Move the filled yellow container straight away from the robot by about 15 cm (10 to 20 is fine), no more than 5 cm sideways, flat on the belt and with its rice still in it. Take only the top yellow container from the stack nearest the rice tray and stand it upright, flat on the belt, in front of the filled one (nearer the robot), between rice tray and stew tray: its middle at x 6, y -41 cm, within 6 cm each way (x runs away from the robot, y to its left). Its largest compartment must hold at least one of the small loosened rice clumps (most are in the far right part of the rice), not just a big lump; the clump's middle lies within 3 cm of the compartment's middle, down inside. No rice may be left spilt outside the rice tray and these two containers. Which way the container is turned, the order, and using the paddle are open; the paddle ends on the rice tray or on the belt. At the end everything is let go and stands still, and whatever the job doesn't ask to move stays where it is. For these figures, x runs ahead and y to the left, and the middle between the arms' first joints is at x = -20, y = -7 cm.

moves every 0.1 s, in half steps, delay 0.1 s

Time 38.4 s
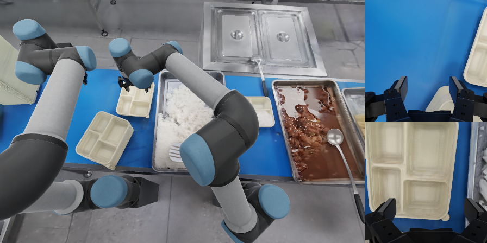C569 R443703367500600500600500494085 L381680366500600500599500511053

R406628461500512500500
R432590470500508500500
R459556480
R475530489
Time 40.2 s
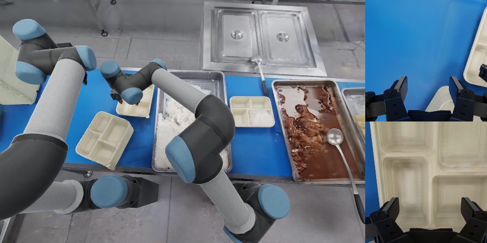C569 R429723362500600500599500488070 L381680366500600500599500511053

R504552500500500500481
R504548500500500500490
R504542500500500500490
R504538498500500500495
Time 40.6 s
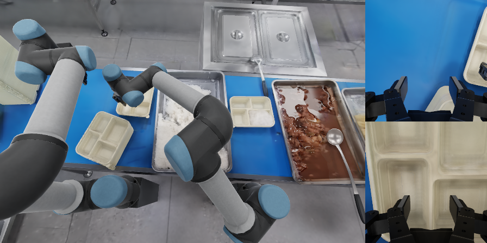C569 R429728362500600500599500488047 L381680366500600500599500511053

R504530498
R504524498
R504518498498500498460
R504512498498500498460
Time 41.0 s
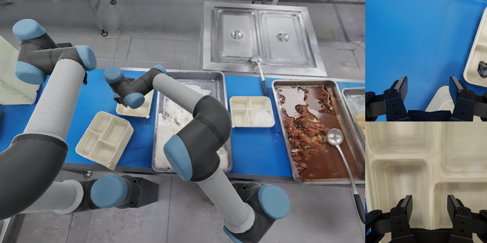C569 R429732362499600501599501488045 L381680366500600500599500511053

R506510498498500498460
R504506498
R504504500500500500462
R504504500500500500476
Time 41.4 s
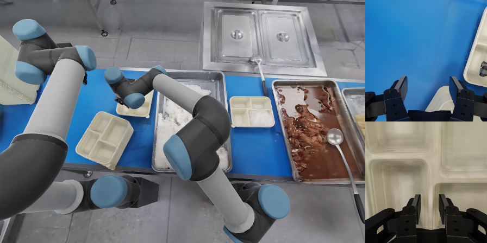C569 R429733362500600500599500488021 L381680366500600500599500511053

R504502500500500500483
R504502500500500500483
R504502500500500500483
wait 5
R504500500
R504488500
R504476500
R504464500
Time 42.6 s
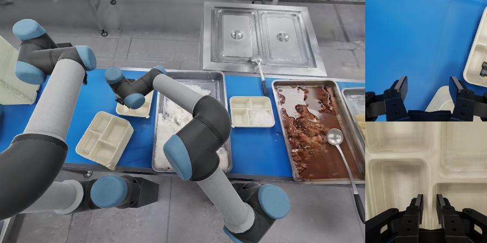C569 R429733362500600500599500488017 L381680366500600500599500511053

R502454500
R500446502
R500444504
R498442504
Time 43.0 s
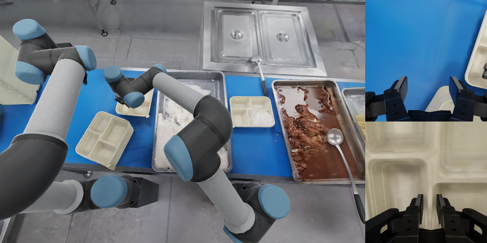C569 R429729361500600500599500488017 L381680366500600500599500511053

R498440504
R498438504
R498436504
R500436504
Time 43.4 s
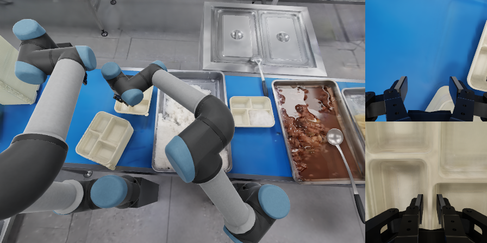C569 R429724361501600499599499488017 L381680366500600500599500511053

R500438504
R500450504
R500462504
R500472504
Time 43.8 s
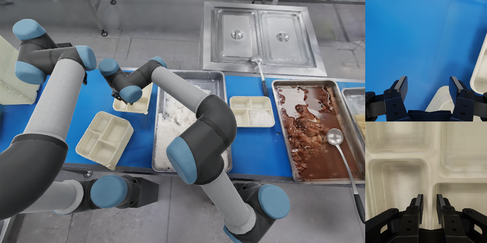C569 R429719361501600499599499488017 L381680366500600500599500511053

R498478504
R498484504
R500490504
R500496502
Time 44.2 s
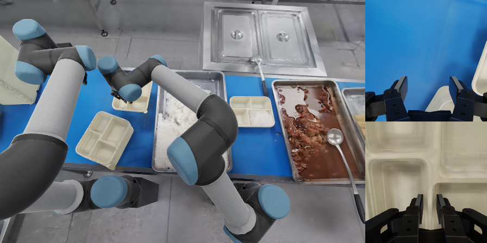C569 R429716362500600500599500488017 L381680366500600500599500511053

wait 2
R500504500
R500504500
R500504498
R500504498
R500504498
R500504498
R500504498
R510500503498502498490
R537490516498506498490
R578476536498514498490
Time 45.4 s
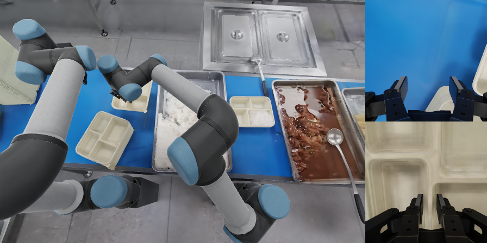C569 R429715362500600500599500488017 L381680366500600500599500511053

R633456556500524500490
R690434571500534500490
R747418578500544500490
R706432560500538500490
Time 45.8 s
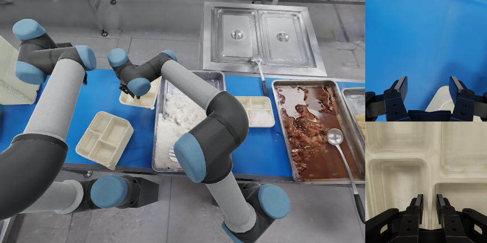C569 R443711368500600500598500479017 L381680366500600500599500511053

R743426552500544500490
R781424538500552500490
R732438525502542500490
R775436506502550500490
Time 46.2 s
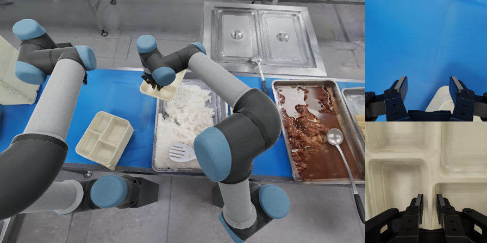C569 R472703375500600499592499462017 L381680366500600500599500511053

R704452496502538500490
R749452474502548500490
R787454443500558500490
R737464446500548500490
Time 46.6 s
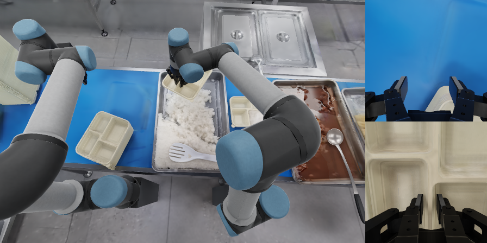C569 R501696375500600500584500445017 L381680366500600500599500511053

R767472412500556500490
R694482429500542500490
R718492395502552500490
R730504360502560500490
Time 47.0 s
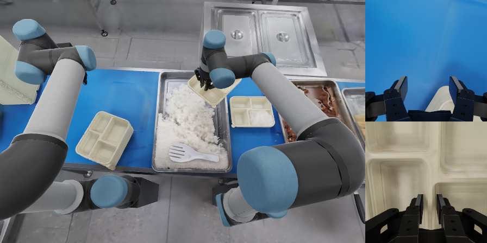C569 R531693367500600499570499429017 L381680366500600500599500511053

R685506379502550500490
R692522349500556500490
R680538325500560500490
R638534358500548500490
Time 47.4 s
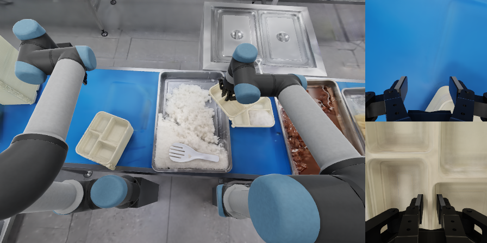C569 R556693352500600500552500415017 L381680366500600500599500511053

R631550338500554500490
R614564331500556500490
R604578320500560500490
R588588319500560500490
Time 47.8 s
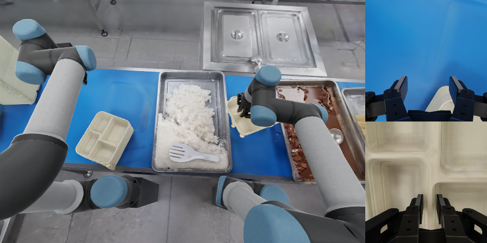C569 R573699332500600499532499405017 L381680366500600500599500511053

R566592334502556500490
R548588357502548500490
R531576386502540500490
R519558419500528500490
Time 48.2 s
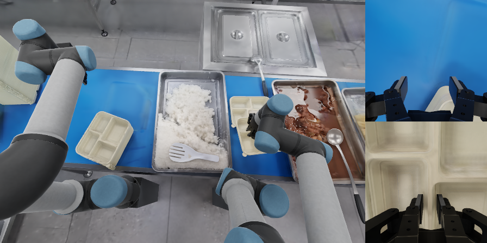C569 R582709312500600500509500400017 L381680366500600500599500511053

R511538449500518500490
R504522472500510500490
R503512486
R502504494
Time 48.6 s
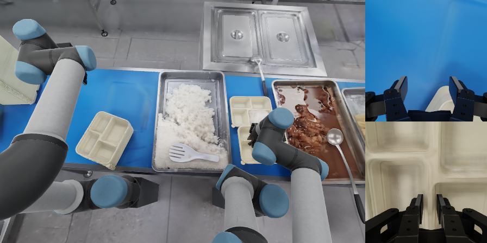C569 R584715304500600500500500400017 L381680366500600500599500511053

hold
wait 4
R500512500
R500524500
R500536500
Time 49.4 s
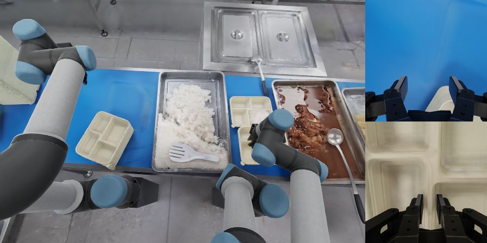C569 R584716304500600500499500400017 L381680366500600500599500511053

R500544500
R500542500
R500544500
R500546498
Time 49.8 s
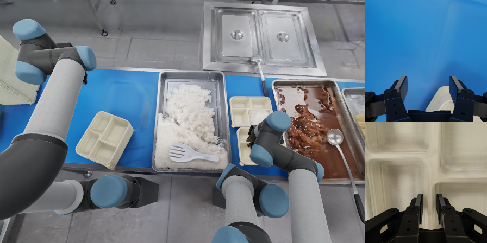C569 R584720304500600500499500400017 L381680366500600500599500511053

R500548498
R500550500
R500544500
R500538500
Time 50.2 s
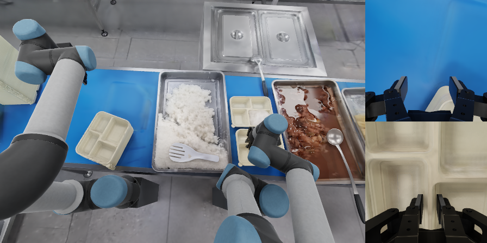C569 R584726304500600500499500400017 L381680366500600500599500511053

R500534500
R500526500
R500520500
R500514500500500500536
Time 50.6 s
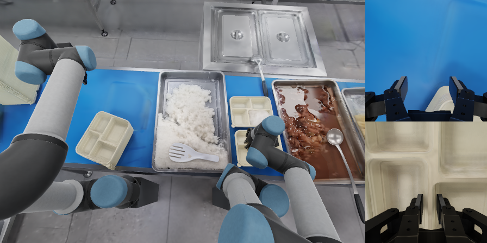C569 R584730304500600500499500400017 L381680366500600500599500511053

R500508500500500500536
R500504500500500500536
R500502500500500500536
R498502500500500500533
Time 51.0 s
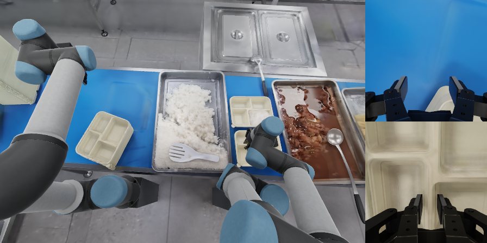C569 R584731304500600500499500400027 L381680366500600500599500511053

R498502500500500500519
R498502500500500500505
hold
hold
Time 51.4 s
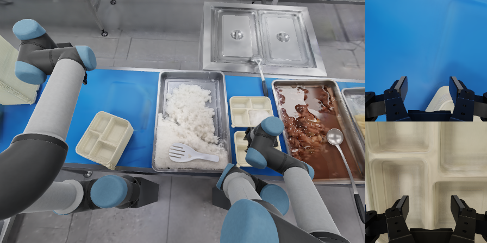C569 R584731304500600500499500400053 L381680366500600500599500511053

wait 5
R502486500
R502474500
R502464500
R502454502
R502450502
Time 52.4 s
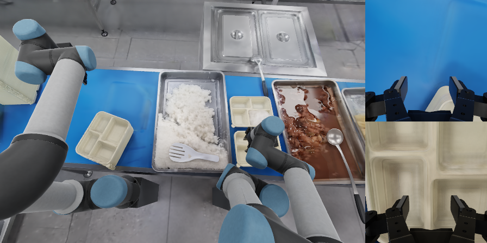C569 R583729303500600500499500400053 L381680366500600500599500511053

R502448502
R502446502
R502448502
R504460504
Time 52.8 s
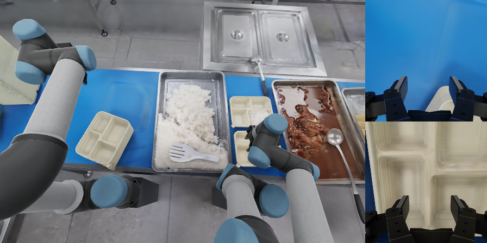C569 R583724303500600500499500400053 L381680366500600500599500511053

R504472504
R504482504
R504488504
R502492504
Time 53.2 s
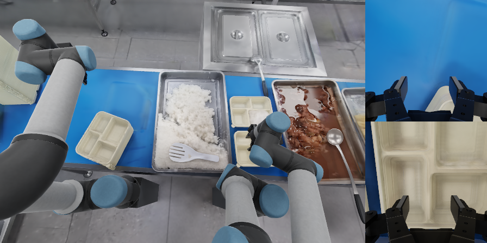C569 R583720303500600500499500400053 L381680366500600500599500511053

R502494502
R502496502
hold
hold
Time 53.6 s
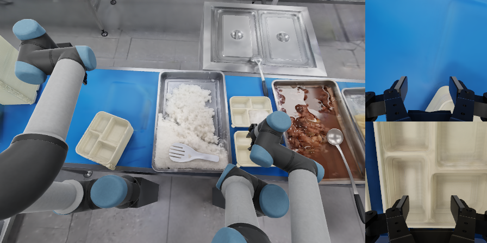C569 R584719303500600500499500400053 L381680366500600500599500511053

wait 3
R498498508
R498486532500504500500
R494468570500506500500
R485454617500512500500
R468446668500516500500
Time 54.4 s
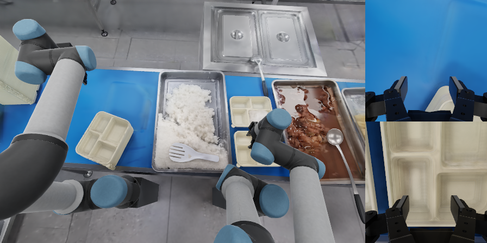C569 R584717307500600500497500400053 L381680366500600500599500511053

R442452712500518500500
R408468746500522500500
R417482699500516500500
R388504709500518500500
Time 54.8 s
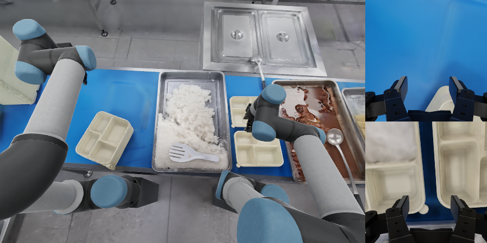C569 R579711330500600500490500401053 L381680366500600500599500511053

R360526706500518500500
R381528661498514500500
R359544662498514500500
R348556649500514500500
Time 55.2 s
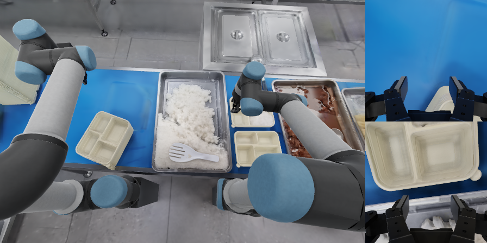C569 R565712353500600500483500401053 L381680366500600500599500511053

R347560633500512500500
R368556606500510500500
R404542570500508500500
R440528540
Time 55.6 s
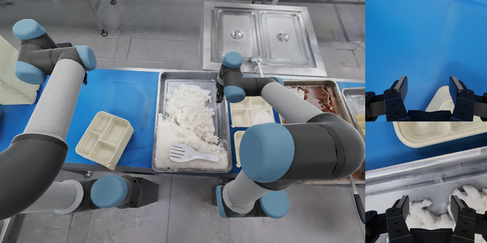C569 R549718369500600500478500403053 L381680366500600500599500511053

R465516520
R482508509
R490506505
R494504502
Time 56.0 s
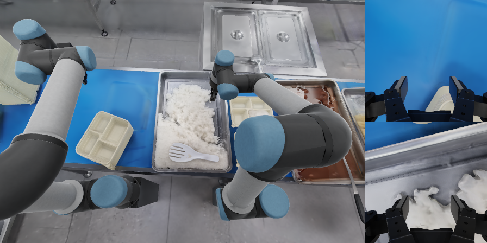C569 R544721373500600500476500403053 L381680366500600500599500511053

R496502500
hold
hold
hold
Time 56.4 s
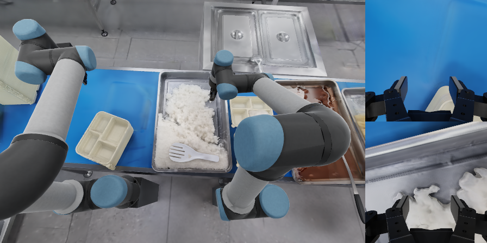C569 R543721373500600500476500403053 L381680366500600500599500511053

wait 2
R504512500
R506524502
R508534502500498500500
R510544501
R510548499
R508552498
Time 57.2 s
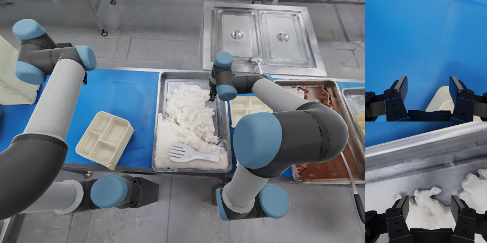C569 R543724374500600500477500403053 L381680366500600500599500511053

R508552498
R506548498
R504542498
R504538496
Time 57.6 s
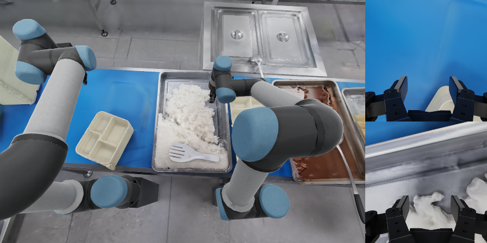C569 R544730374500600501477500403053 L381680366500600500599500511053

R500530496
R498524498
R496518498
R494512498
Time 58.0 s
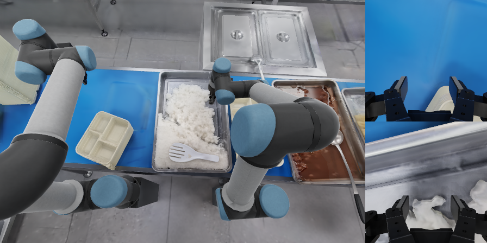C569 R544733374500600501477500403053 L381680366500600500599500511053

R494508498
R496506498
R496504498500500500460
R498502500500500500460
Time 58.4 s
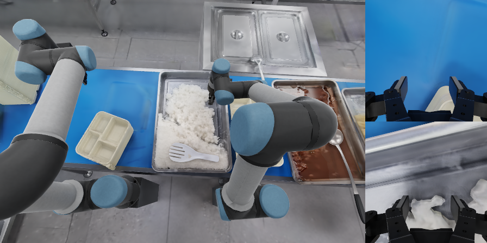C569 R543734374500600500477500403053 L381680366500600500599500511053

R498502500500500500460
hold
R500500500500500500460
R500500500500500500461
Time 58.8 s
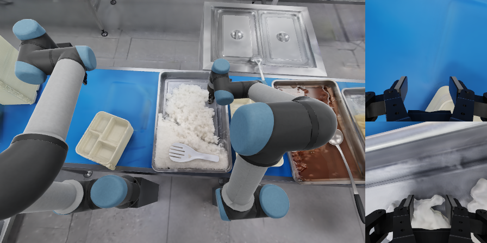C569 R543734374500600500477500403039 L381680366500600500599500511053

R500500500500500500461
R500500500500500500461
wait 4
R500498500
hold
R504486498
R508474498
R510464497
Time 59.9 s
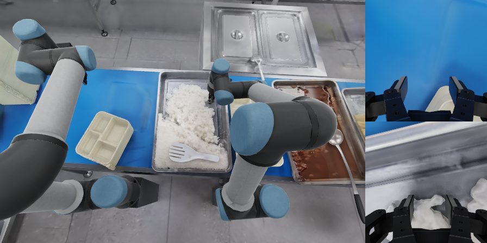C569 R543734374500600500477500403039 L381680366500600500599500511053

R510456497
R510450499
R510446501
R510444501
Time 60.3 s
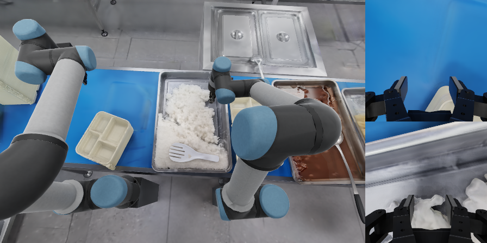C569 R543730373500600500477500403039 L381680366500600500599500511053

R510444501
R508444502
R508444502
R508450502
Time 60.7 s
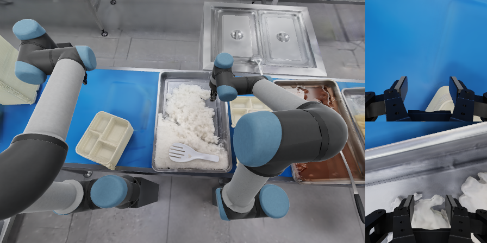C569 R544724373500600500477500403039 L381680366500600500599500511053

R506462502
R506472502
R506482502
R506488502
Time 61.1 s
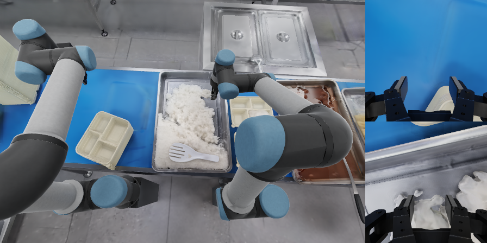C569 R544720373500600500477500403039 L381680366500600500599500511053

R504490502
R504492502
R504494502
R502496502
